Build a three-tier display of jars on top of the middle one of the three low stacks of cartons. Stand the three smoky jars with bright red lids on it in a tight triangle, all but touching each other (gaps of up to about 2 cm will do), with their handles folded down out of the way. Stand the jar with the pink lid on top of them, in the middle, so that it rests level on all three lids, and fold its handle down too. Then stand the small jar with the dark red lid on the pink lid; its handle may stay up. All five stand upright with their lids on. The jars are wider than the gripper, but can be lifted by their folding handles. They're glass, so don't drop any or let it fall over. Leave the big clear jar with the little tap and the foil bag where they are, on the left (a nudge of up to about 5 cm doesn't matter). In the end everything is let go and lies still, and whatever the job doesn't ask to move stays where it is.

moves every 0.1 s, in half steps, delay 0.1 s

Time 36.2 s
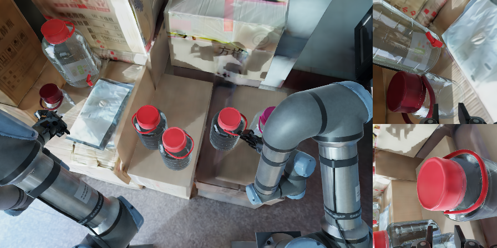C564 R560748361447556564550581470029 L358731380490561579554570453028

R592518509525520493500
R558512504515512496500
R534508501508508497500
R518504501504504499500
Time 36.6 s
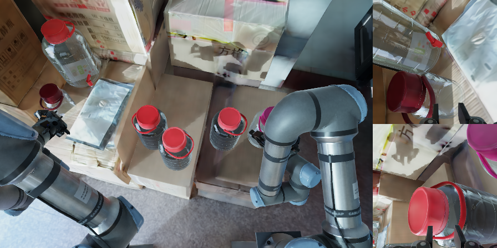C564 R573750363455549575550583475029 L358731380490561579554570453028

R510502499
R506500501
hold
hold
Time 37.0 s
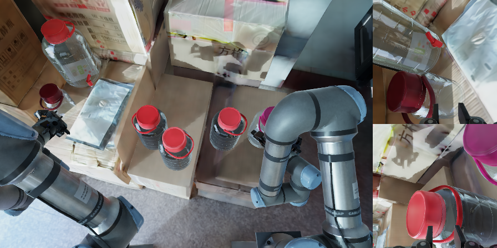C564 R574751363456549576550583476029 L358731380490561579554570453028

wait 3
R499512510
R497524522
R496544540
R496560554
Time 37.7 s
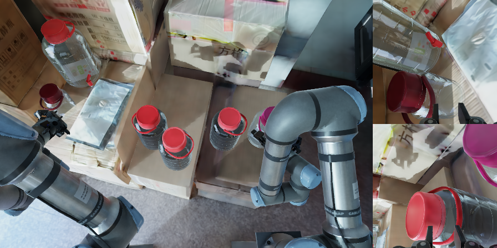C564 R574751364457548576550583476029 L358731380490561579554570453028

R497574568500498498500
R495584578
R492580572
R487572563
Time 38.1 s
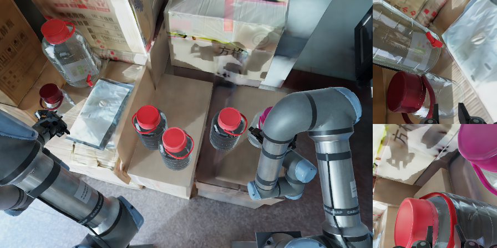C564 R574759372456548576551583476029 L358731380490561579554570453028

R479556546
R472542530
R469530520
R470522512
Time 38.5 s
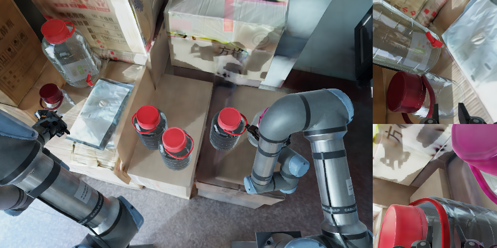C564 R572767378456548576551583477029 L358731380490561579554570453028

R475516509
R479508507
R483502506
R485494506
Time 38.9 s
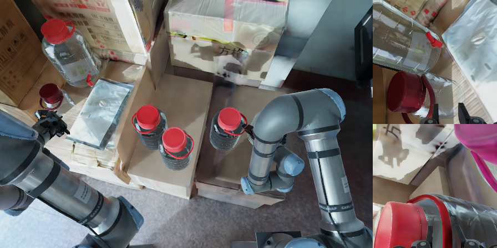C564 R569769379456549576551583477029 L358731380490561579554570453028

R487488504
R489482505
R494476503
R496472501
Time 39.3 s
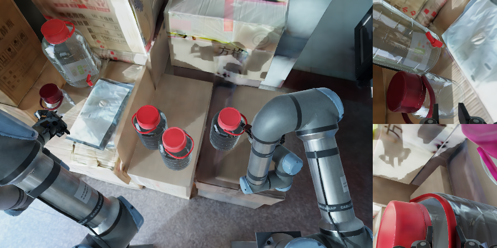C564 R567768380456549576551583477029 L358731380490561579554570453028

R496464501
R498456500
R496448501
R494442501
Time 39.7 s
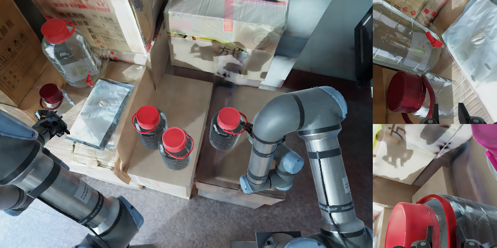C564 R567764380456549576551583477029 L358731380490561579554570453028

R489440505
R483440506
R479442509496498497500
R474446511495498495500
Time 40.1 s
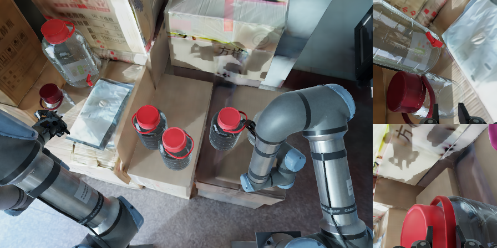C564 R566757381456549576551583477029 L358731380490561579554570453028

R470450512490494488500
R466456513482490483500
R464462513472484472500
R464470511463480462500
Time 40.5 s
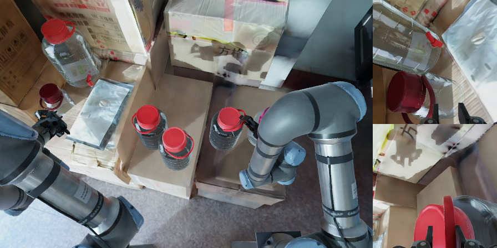C564 R562751382457553573555579474029 L358731380490561579554570453028

R464476509457482450500
R466480509454486439500
R467482507453488435500
R468484510455490433500
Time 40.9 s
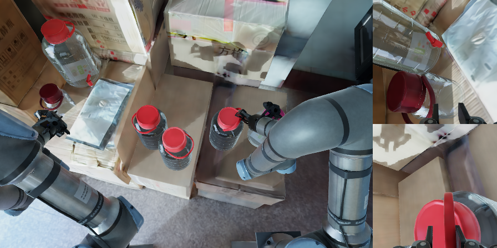C564 R558748384464572559570562466029 L358731380490561579554570453028

R469488508455492433500
R469490508455494433500
R471492508455494435500
R471494508456496437500
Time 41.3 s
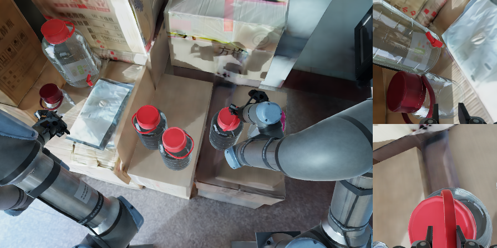C564 R554748386485589542585533460029 L358731380490561579554570453028

R475494507463496446500
R479496507470498455500
R485496504480498471471
R492498503490498482471
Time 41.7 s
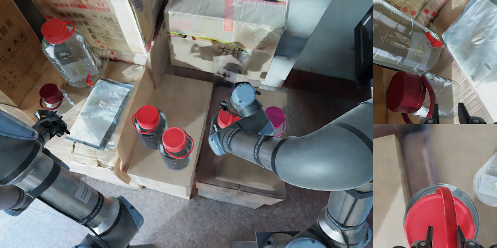C564 R551747387506596527590506458029 L358731380490561579554570453028

R496500501495500491471
hold
R498502500498500498485
R500502500500500500487
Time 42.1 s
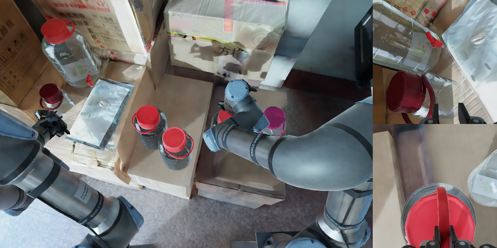C564 R551747387511597524591500458013 L358731380490561579554570453028

R500502500500500500487
R500502500500500500487
hold
R500496500
R500492498
R498476500
R496460501
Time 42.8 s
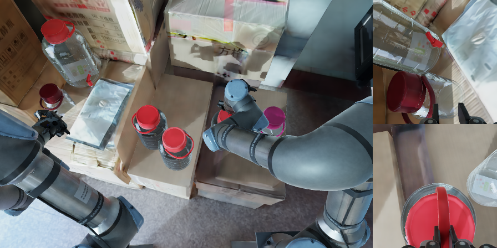C564 R551747387511597523591499458013 L358731380490561579554570453028

R485434508
R473412518
R456398528502492500490
R440392536502484500490
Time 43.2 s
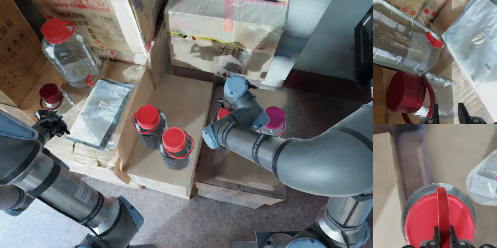C564 R549741387512597522591499458013 L358731380490561579554570453028

R419412545502470502490
R400436553502458502490
R377460558502450502490
R360478561502444502490
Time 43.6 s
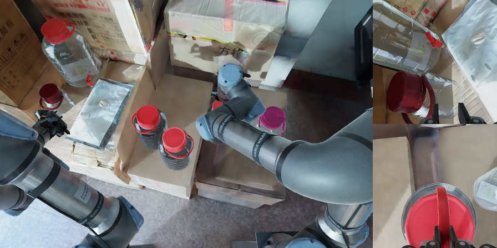C564 R541731392509597524595499468013 L358731380490561579554570453028

R349490558500442502490
R341494554500442502490
R343500543500448502490
R346504533502454500490
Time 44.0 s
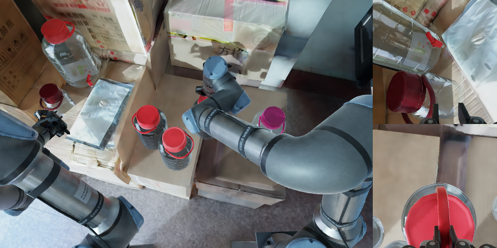C564 R524730399503597525600499490013 L358731380490561579554570453028

R360510519502466500490
R374514507502476500490
R393516497502484502490
R411518490500492502490
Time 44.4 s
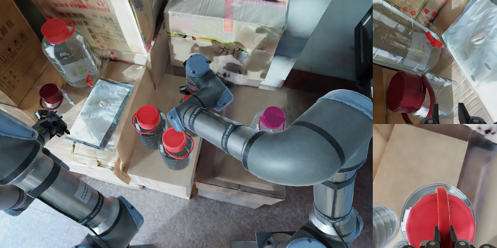C564 R507731402499597525600499506013 L358731380490561579554570453028

R432520484
R444520480
R460522482
R472522486
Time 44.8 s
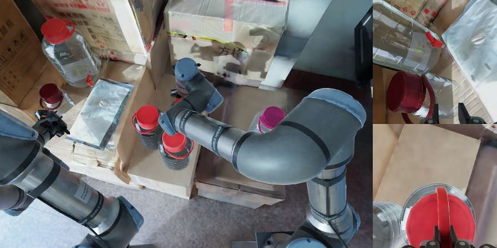C564 R498734400498597525600499509013 L358731380490561579554570453028

R481520489
R489520492
R494512497
R496508499
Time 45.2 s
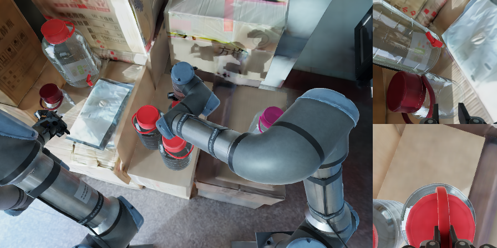C564 R495737398498597525600500509013 L358731380490561579554570453028

R498504500
hold
hold
hold
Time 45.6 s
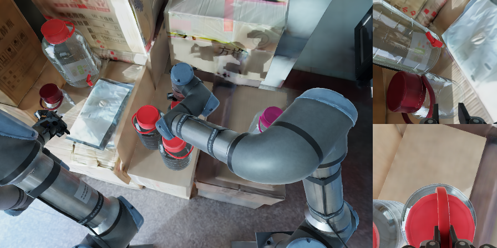C564 R494737398498597525600500509013 L358731380490561579554570453028

R502502498
R502502498
R502502498500500500514
R502502498500500500510
R502502498500500500510
R502502498500500500510
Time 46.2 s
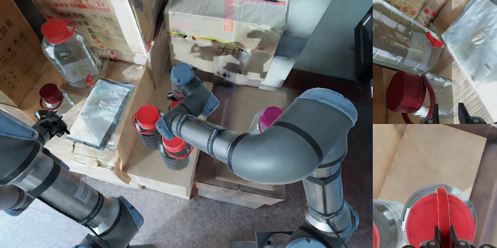C564 R494737398498597525600500509017 L358731380490561579554570453028

hold
hold
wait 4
R506498501501500508500
R512498502499498518500
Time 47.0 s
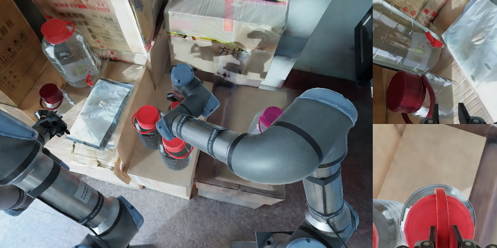C564 R495737398498597525600500509023 L358731380490561579554570453028

R524498503497498534500
R532496504495498548500
R540496506495498562500
R546496506494498574500
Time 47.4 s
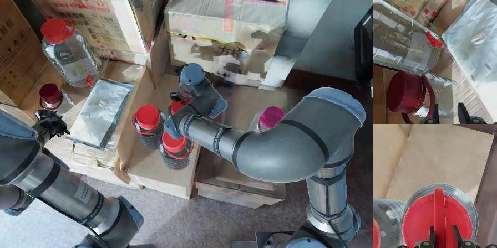C564 R497738398486596524599512509023 L358731380490561579554570453028

R550502505493498580500
R550506505493500582500
R552516503493500578500
R552520503494500572500
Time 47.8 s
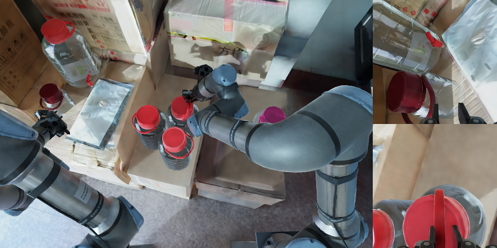C564 R502738399456587521590543509023 L358731380490561579554570453028

R550528503496500556500
R548532503496500544500
R544538502498500526500
R538540503498500512500
